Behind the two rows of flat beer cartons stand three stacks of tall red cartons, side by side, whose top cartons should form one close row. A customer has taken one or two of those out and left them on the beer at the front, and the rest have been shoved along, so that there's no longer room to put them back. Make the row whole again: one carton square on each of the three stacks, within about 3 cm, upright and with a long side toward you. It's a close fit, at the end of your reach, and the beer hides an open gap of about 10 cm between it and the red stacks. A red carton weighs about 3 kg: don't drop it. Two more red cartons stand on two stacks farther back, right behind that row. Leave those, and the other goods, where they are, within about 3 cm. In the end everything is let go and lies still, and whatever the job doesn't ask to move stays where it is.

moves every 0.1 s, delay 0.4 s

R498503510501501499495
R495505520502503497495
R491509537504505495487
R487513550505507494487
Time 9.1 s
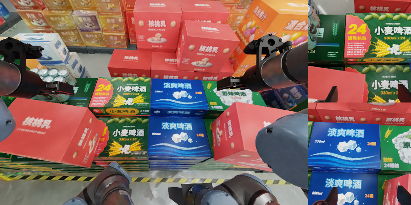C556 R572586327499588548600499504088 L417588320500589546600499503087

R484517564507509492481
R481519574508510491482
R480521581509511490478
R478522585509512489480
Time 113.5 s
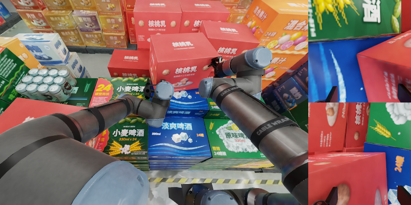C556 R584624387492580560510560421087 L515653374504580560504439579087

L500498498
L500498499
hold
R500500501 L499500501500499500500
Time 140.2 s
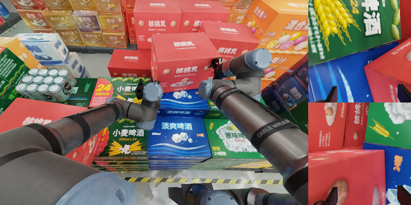C556 R584624387493580560510561421087 L507652371507580560510440579087

L507504511
L504503507
L502502504
L501502502
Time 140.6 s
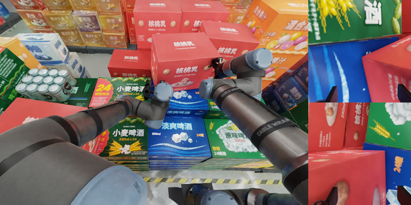C556 R585624387492580560511561421087 L514653373503579561505439579087

L500502501
hold
hold
hold
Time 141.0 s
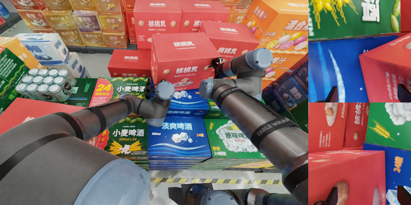C556 R585624387492580560511560421087 L515654375503579561505439579087

hold
R500500501 L500500501
R500500502 L499500502
R500500503 L499499503
R499499504 L499498503
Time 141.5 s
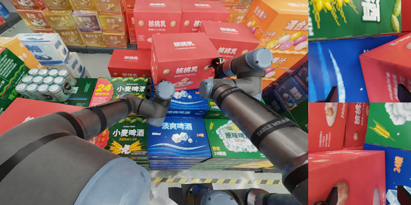C556 R585624387492580560511560421087 L515654375503580560505440579087

R499499504 L499498504
R499498505 L499498504
R498498504 L499498504
R498498504 L499498504
R498498503 L498497503
R498498502 L498497504
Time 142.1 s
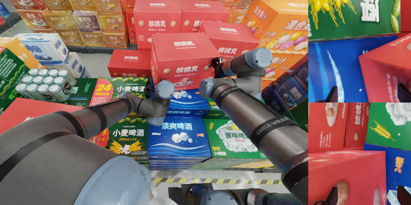C556 R585624388492580560510560421087 L515654376503580560505440580087

R497498502499500500500 L497498504500501500500
R497499502 L497498504
R497499502 L497499505
R497500502500501500500 L496499505
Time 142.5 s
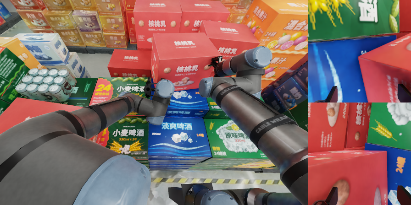C556 R585624388492580560510560421087 L515653377503580560505440580087

R500500500 L500500500
hold
L503500496
L503499496
